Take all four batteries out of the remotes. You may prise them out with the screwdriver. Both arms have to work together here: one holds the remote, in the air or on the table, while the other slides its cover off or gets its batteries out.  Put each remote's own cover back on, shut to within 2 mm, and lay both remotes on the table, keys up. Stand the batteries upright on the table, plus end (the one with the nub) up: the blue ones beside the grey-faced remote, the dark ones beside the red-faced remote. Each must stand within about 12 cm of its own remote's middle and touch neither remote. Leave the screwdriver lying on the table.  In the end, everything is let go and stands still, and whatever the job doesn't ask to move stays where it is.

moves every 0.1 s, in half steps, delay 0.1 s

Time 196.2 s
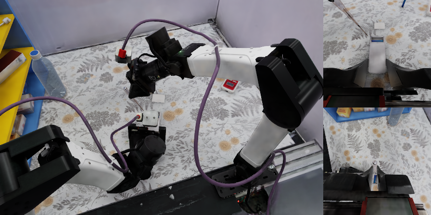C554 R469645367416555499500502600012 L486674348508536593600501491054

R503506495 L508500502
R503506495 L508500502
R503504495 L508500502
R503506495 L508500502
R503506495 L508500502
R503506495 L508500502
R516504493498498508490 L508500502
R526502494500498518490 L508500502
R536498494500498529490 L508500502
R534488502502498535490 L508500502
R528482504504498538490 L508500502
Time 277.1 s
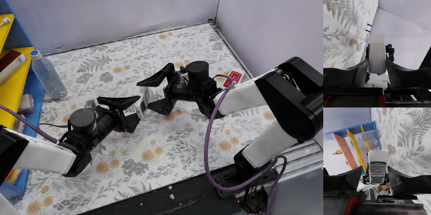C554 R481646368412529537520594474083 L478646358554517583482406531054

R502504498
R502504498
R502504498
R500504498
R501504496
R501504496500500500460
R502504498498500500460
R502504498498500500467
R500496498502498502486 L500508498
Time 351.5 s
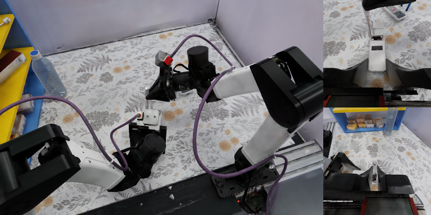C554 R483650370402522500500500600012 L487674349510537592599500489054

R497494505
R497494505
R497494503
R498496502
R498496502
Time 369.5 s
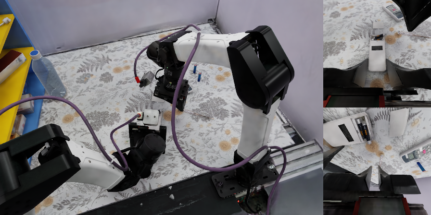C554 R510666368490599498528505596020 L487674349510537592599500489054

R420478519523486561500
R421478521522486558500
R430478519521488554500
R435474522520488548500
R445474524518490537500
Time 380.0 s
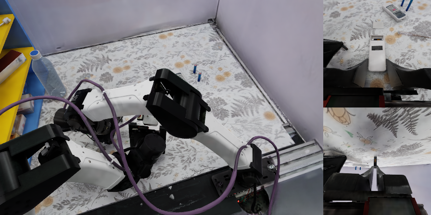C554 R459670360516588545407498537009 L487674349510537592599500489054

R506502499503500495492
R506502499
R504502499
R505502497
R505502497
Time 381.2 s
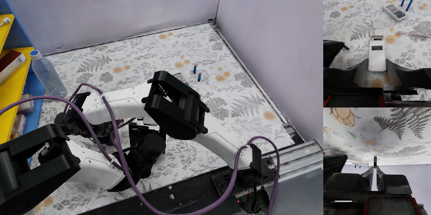C554 R460671359519586547407501536023 L487674349510537592599500489054

R498502498498500502527
R497496503
R497492505
R497490505
R497490505
R497492505
R497492505
R497492505
R497492505
R497492505
R497492505
R497492503
R497492503
R497492503
R497492503
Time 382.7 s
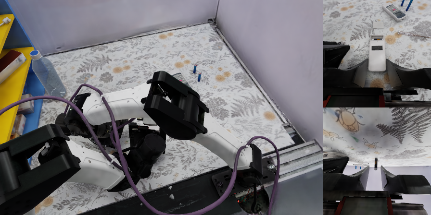C554 R460671359519587546407501536038 L487674349510537592599500489054

R498494502
R498494502
R498494502
R498496502
R498496502
R498496502
R498496502
R498496500
R498496500
R498496502
R498496500
R498488500
R500480500
R500468500
R500456500
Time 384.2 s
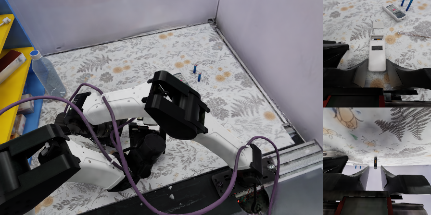C554 R460670359518587546407500536038 L487674349510537592599500489054

R509442504
R519434506501502496500
R540448515496518499500
R553464520494532501500
R568490528491544504492
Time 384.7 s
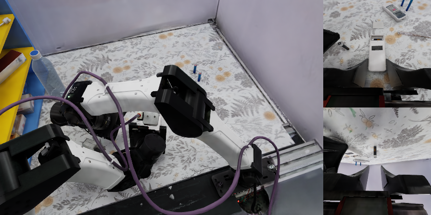C554 R463659363518587546410496543037 L487674349510537592599500489054

R580510528488552506492
R583520523486556509494
R587526516483558511500
R587532507483558511500
R584534503483558511500
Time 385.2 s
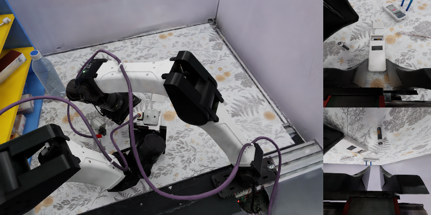C554 R476658371525590537426492567031 L487674349510537592599500489054

R577534497483558511500
R569534495485558513500
R568534491485558513500
R571534487487558513500
R569532485487558513500
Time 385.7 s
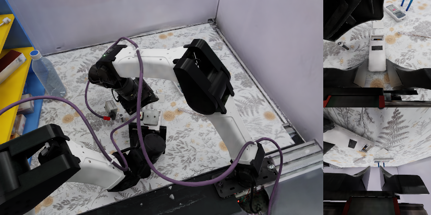C554 R491661375529593524453492588031 L487674349510537592599500489054

R567532485486560515500
R561532483486560515500
R558532480487560513500
R555532476487560511500
R552530471487560511500
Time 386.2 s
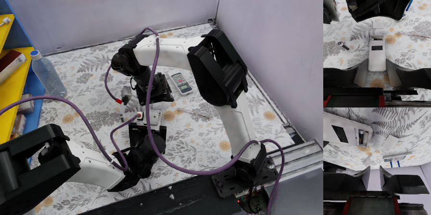C554 R506663377528595510490493599031 L487674349510537592599500489054

R533526471488544509500
R529524470488540509500
R523524470488538509500
R526526469488538508500
R520522474488530506500
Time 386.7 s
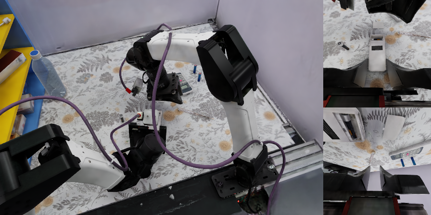C554 R513665376526597502513495599031 L487674349510537592599500489054

R516520475490526506500
R512520474490522506500
R514520473488522506500
R514520474488524506500
R514520476488524506500
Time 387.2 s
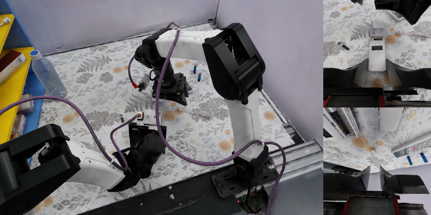C554 R516665375524597499523495597031 L487674349510537592599500489054

R514520474488524506500
R508520475489518504500
R503518476489512504500
R497516477491508504500
R497516477489506502500
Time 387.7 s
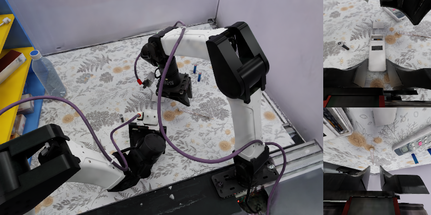C554 R518666375522597497530496595031 L487674349510537592599500489054

R497516477489506502500
R497516479489506502500
R499516479491504502500
R500514484492504500500
R500510492
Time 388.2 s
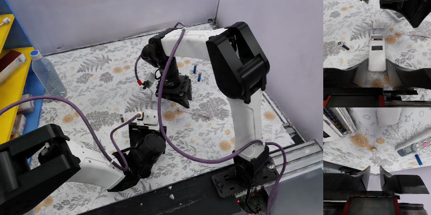C554 R518667372521597493533500594031 L487674349510537592599500489054

R498504500
hold
hold
hold
hold
hold
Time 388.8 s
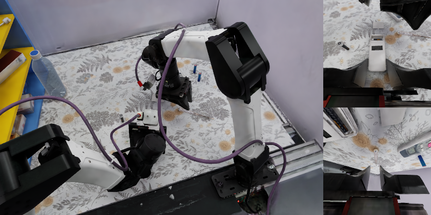C554 R518668372521597492533501594031 L487674349510537592599500489054

hold
hold
R499496504
R499496504
R500496502
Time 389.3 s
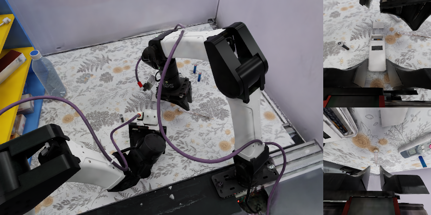C554 R518668372521597492533501594031 L487674349510537592599500489054

R500498500
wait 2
R500516500500498500500
R500528500
R500538500500496500500
R500538498
R503538495
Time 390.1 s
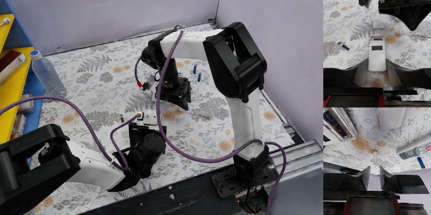C554 R517670373520598492533501594031 L487674349510537592599500489054

R503536495
R503536497
R503536495
R503536495
R503534495
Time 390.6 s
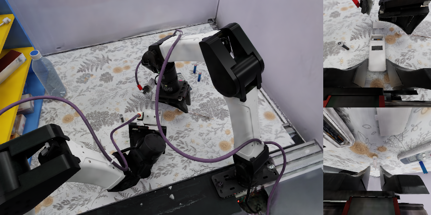C554 R517674373520598492533501594031 L487674349510537592599500489054

R503530495
R503526495
R504520493
R506518493
R506516493
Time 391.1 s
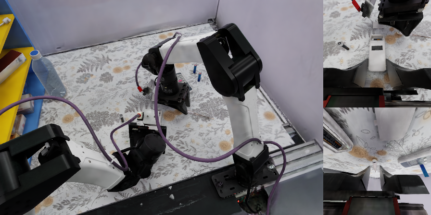C554 R517676373520598492533500594031 L487674349510537592599500489054

R506516491
R506512493
R503508497
hold
hold
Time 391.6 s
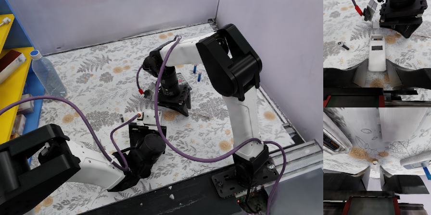C554 R518678372521598492533501594031 L487674349510537592599500489054

hold
hold
R500498498500500498470
R500498498500500498470
R500498498500500498481
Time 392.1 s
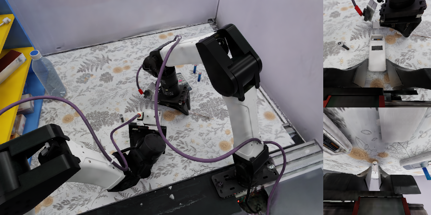C554 R518678372520598492532501595012 L487674349510537592599500489054

R500498500500500498489
R502498500500500498489
R502498500500500498489
hold
hold
hold
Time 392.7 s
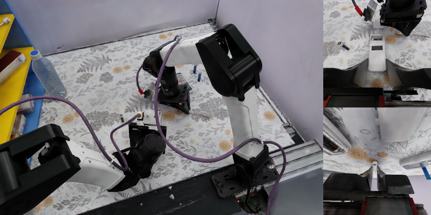C554 R518678372521597492532500595012 L487674349510537592599500489054

hold
R500478498
R500456498
R498436500
R495418505
R492406508505500505490
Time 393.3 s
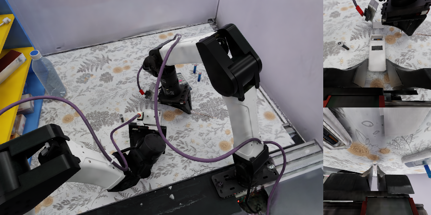C554 R519674371524597490532502595012 L487674349510537592599500489054

R495400505507500506490
R480404499507496522490
R464412496508490537490
R449420490509486549490
R437424490507484559490
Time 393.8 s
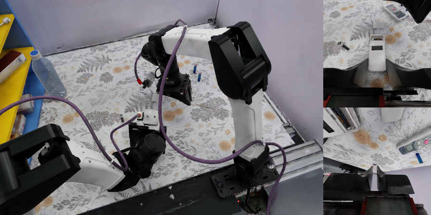C554 R516660372513599494529502596012 L487674349510537592599500489054

R429430488506482563490
R425438487506480565490
R423442487506478565490
R423444487506478565490
R421440488507478567490
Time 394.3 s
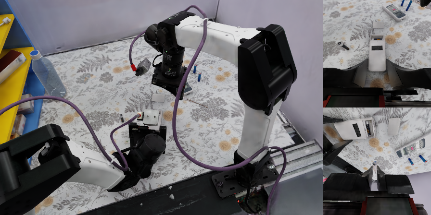C554 R508651369487599496520507598012 L487674349510537592599500489054

R421438488507478569490
R424438491509478570490
R428438494508478572490
R440446501510482572490
R448450504512486574490
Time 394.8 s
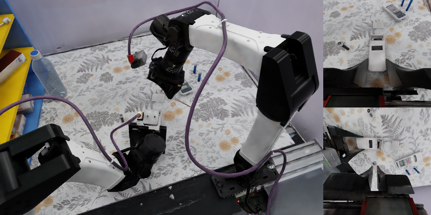C554 R499644365455589494507510599012 L487674349510537592599500489054

R455452508514490575490
R455450510515492577490
R456446515517492580490
R455444516519492580490
R457442517519492578490
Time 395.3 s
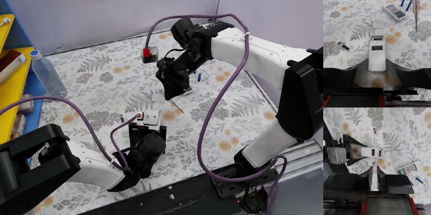C554 R498644364431573496505510599012 L487674349510537592599500489054

R460440515521492577490
R464436514520492574490
R468434513519492570490
R470432514520490564490
R473434512519490560490
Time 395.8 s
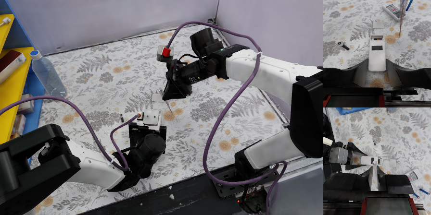C554 R496644365412548500504508600012 L487674349510537592599500489054

R477436509520490556490
R482436506519490552490
R484450507519490541490
R487464505519490533490
R489478504517492524490
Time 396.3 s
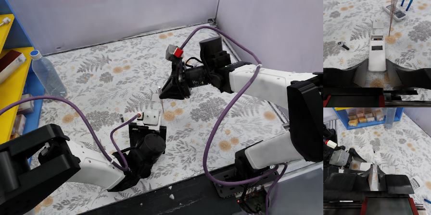C554 R493643366405530501503505600012 L487674349510537592599500489054

R493490503514492520490
R495492505513492515490
R495486505513492515490
R495484503511494513490
R498486502511494513490
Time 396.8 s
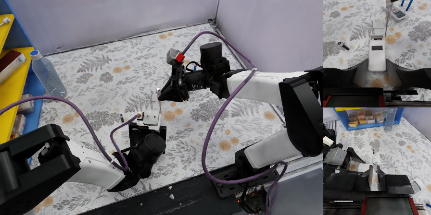C554 R493646366404527501502503600012 L487674349510537592599500489054

R498490502509494512490
R498494502509494512490
R498492502510494510490
R498484502510494510490
R498484502510494510490
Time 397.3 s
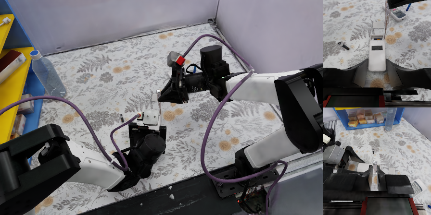C554 R493648366404526501502503600012 L487674349510537592599500489054

R498484502510494510490
R498484500510494510490
R498484500508494508490
R498484502508494508490
R498484502507496506490
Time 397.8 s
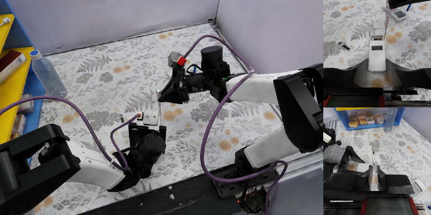C554 R493647366403525501501502600012 L486674349509537593599500490054

R498486502507496506490
R500490500
R502494500
hold
hold
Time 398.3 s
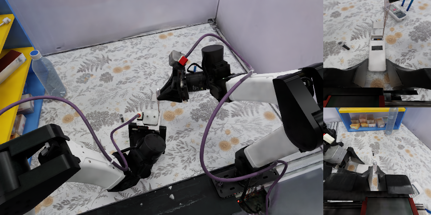C554 R492646366402522499499499600012 L486674349509537593599500490054

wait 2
R500506498
R500512498
R498518498500502500490
R498520502
R497514503
R496508507
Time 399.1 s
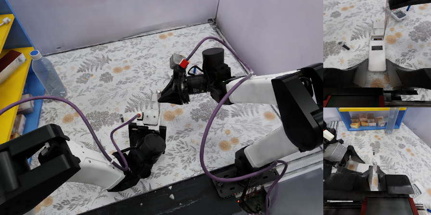C554 R493648366402522499499499600012 L486674349509537593599500490054

R499504506
R503504505
R505506503
R510506502
R508504502
R506504501
